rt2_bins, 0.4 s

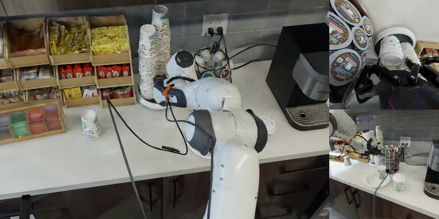R 851 -109 129, 57 0 -82, 1 100 0, 88. Camera -189 200 1138, 64 -18 -74, -27 -96 0

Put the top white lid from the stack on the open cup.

0 128 128 128 128 128 128 1
